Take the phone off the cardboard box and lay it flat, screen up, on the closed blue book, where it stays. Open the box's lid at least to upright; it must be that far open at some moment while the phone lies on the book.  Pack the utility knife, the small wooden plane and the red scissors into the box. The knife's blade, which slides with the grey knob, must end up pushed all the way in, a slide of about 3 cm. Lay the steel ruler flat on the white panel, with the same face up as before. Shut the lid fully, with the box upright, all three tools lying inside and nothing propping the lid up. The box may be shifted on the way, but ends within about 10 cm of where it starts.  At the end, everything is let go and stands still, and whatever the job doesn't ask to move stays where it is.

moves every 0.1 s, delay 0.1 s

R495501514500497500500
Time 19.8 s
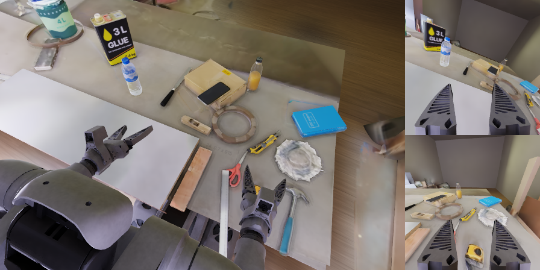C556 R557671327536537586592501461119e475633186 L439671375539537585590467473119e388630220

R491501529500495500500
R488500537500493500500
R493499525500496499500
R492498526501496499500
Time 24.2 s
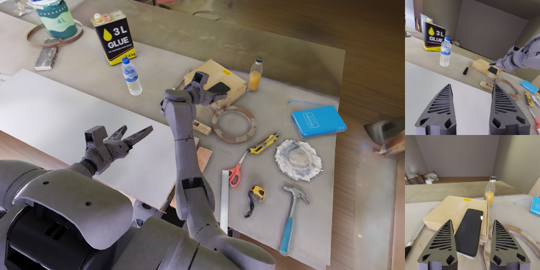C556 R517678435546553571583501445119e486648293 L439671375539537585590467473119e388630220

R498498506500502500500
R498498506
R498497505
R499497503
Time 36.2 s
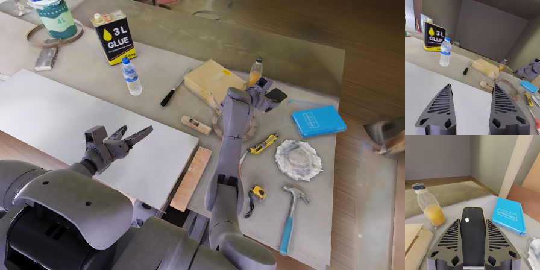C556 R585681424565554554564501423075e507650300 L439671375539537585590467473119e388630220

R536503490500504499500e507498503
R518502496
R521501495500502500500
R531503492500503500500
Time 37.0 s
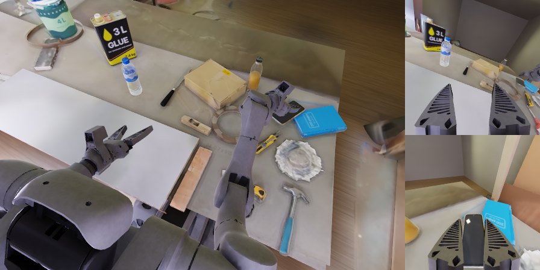C556 R607683418569554548557501418070e514649302 L439671375539537585590467473119e388630220

R536504490500504500495
R522502495500502500491
R500500500500500500491
R500500500500500500491
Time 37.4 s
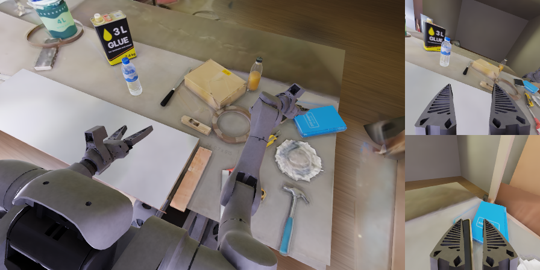C556 R617684415571554545554501416057e519648303 L439671375539537585590467473119e388630220

R501501499500500500491
R502502499500500500491
R501502500500500500491
R500502500500500500491
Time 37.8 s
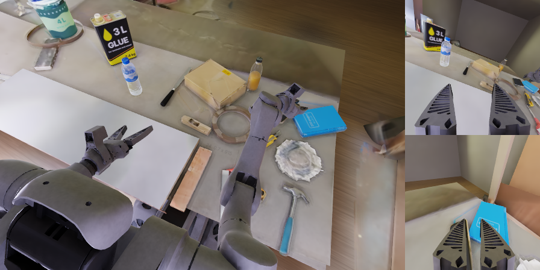C556 R617684415571553545553501415041e519648303 L439671375539537585590467473119e388630220

R500502500500500500491
R500501500500500500491
R500501500500500500491
R500501500500500500491
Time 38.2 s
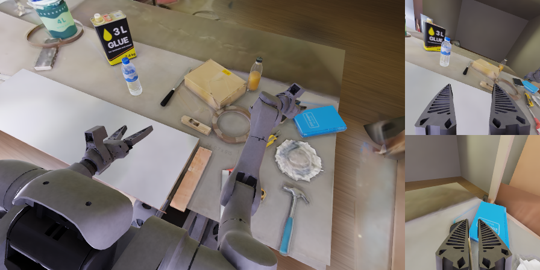C556 R617684415571553545553501415026e519648303 L439671375539537585590467473119e388630220

R500501500500500500491
R500501500500500500491
R500501500500500500493
R500501499500500500494
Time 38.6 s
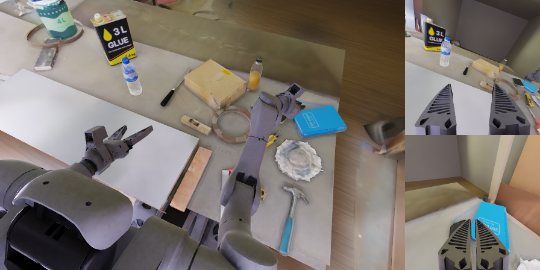C556 R617684415571553545553501415011e519648303 L439671375539537585590467473119e388630220

R500500499500500500495
R500500500500500500495
hold
hold
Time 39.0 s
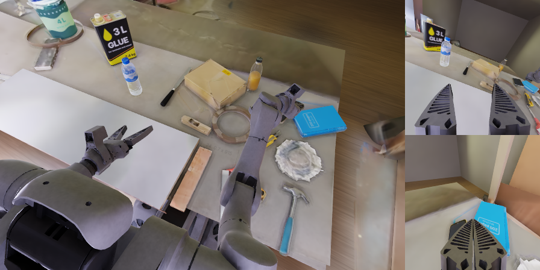C556 R617685415571553545553501415000e519648303 L439671375539537585590467473119e388630220

hold
R500500500500500500506
R489502505496496505540
R480505510492492510540
R485499509495494507540
R486497509496494506540
R483502509495493507540
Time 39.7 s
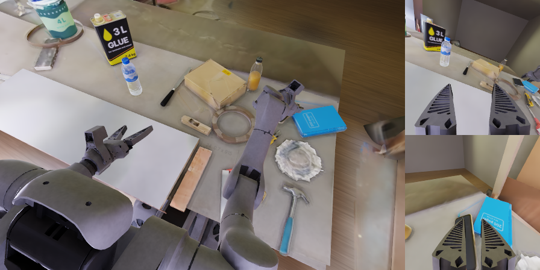C556 R612687417562564546560500420056e521643307 L439671375539537585590467473119e388630220

R485500509495494507540
R491499506497496505534
R494500505498498503519
R496504504498498502506
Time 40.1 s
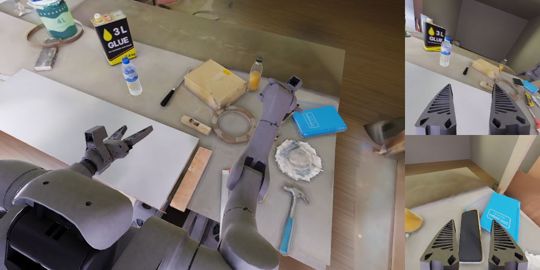C556 R607688420553571546565500424110e523638311 L439671375539537585590467473119e388630220

R495504504498498502500
R496503503
R497503503499499502500
R497503503
